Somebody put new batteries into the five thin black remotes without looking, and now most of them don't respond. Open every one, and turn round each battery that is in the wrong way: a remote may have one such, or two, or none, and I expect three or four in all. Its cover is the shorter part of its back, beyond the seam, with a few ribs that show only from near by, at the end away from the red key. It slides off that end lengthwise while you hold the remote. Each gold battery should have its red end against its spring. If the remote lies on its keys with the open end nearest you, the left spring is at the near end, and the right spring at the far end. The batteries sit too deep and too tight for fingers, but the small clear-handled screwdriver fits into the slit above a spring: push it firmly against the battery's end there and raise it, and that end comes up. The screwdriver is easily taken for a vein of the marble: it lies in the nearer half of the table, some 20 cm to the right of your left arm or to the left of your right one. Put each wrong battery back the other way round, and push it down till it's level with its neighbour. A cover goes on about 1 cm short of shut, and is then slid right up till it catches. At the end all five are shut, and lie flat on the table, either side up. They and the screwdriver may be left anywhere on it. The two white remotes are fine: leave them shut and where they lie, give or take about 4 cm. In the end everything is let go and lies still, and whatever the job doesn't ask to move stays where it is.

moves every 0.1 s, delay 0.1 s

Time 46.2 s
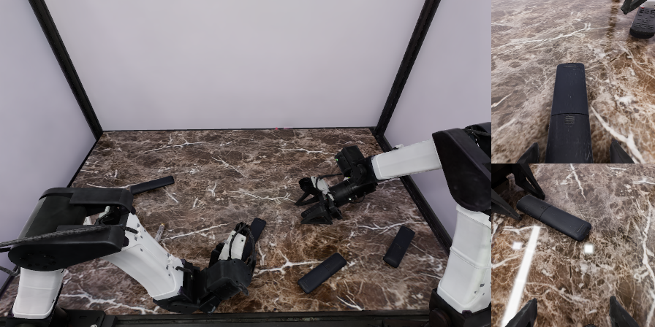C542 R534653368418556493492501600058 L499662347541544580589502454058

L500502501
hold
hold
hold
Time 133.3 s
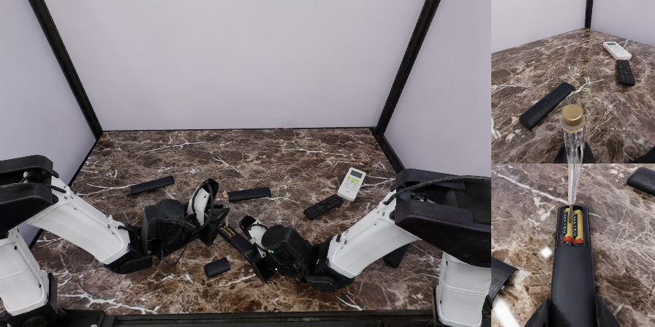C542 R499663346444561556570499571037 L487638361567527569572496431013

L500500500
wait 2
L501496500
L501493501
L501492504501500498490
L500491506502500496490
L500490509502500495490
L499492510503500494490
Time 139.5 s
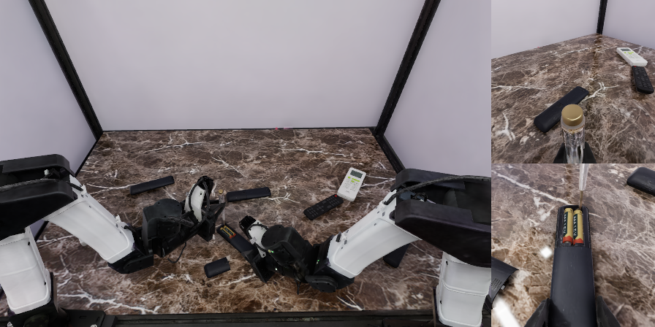C542 R499663346444561556570499571037 L484639367563523574577496436013

L496506500499499503490
L496506500499499503490
L497506500499499503490
L497506500499499503490
L498508502497500501490
L498511503495501500490
L496512502494501499490
L495514502493501499490
L495517500493502500490
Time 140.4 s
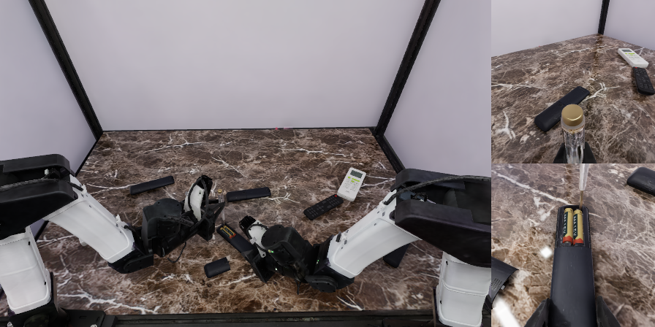C542 R499663346444561556570499571037 L483639367563523575578492437013

L496519500493503501490
L496522499493503503490
L497521498494503504490
L497519498495503504490
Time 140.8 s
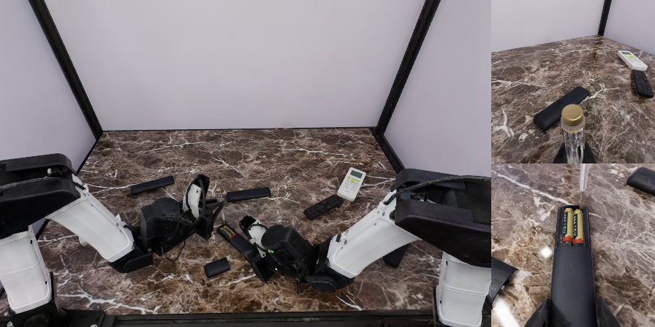C542 R499663346444561556570499571037 L483640368563522574577488438013

L497518498495503505490
L497518498496503505490
L498515498496503504490
L498515498496503504490
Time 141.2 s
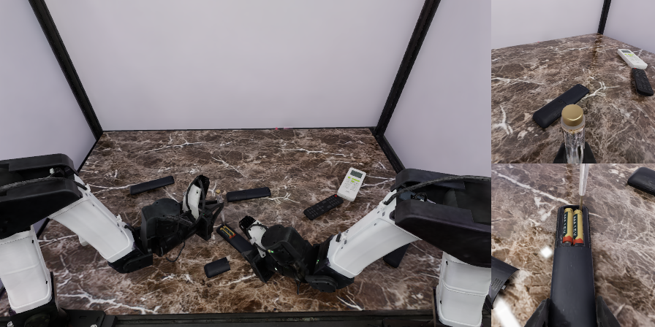C542 R499663346444561556570499572037 L482641368563523574577488438013

L498515498496503504490
L498515498496503504490
L491524497492506503490
L485533496487508501490
L483535498482508497490
L483537500479506496490
R502500501 L484537502476504496490
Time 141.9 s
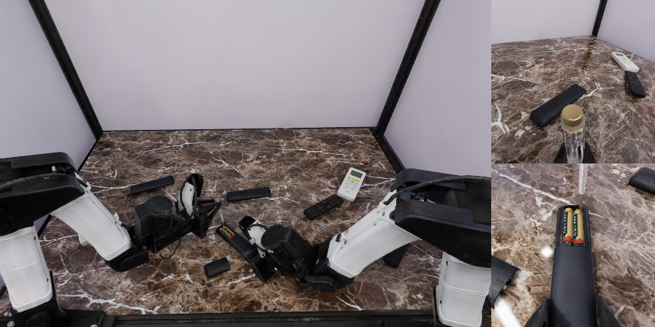C542 R499663346444561555569499572037 L480641369570522569572476435013

R502500501 L484538503473503496490
R502499501 L484539504472503496490
R502499501 L485539504471503495490
R502499502 L486539505471503495490
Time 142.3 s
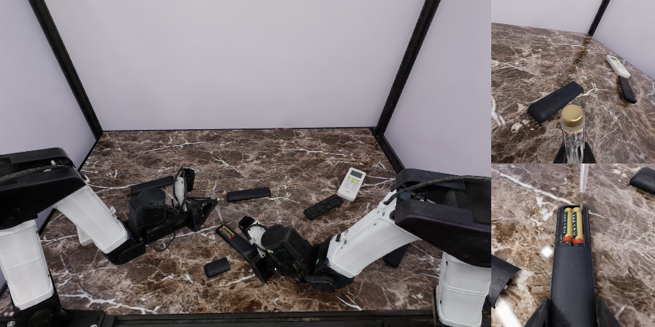C542 R498663346443561555569499572037 L477643372574523563566455440013

R503500502 L488538505472504494490
R502499502 L489538505472504494490
R502499502 L489537505473504493490
R503500502 L491533503477504495490
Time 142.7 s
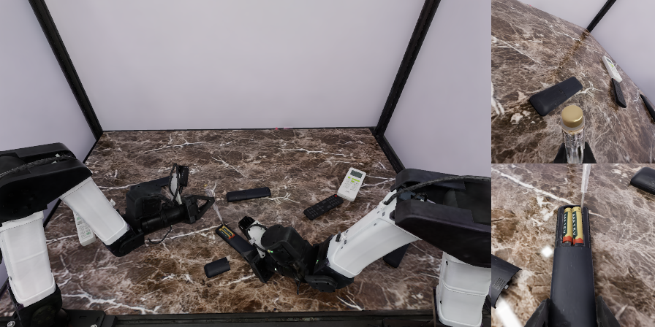C542 R498663346443561555569499572037 L475646376579525556556435450013

R503500502 L493528502482504497490
R503499502 L497519499489503500490
R503499502 L499511498496503502490
R502499502 L501506494504502508490
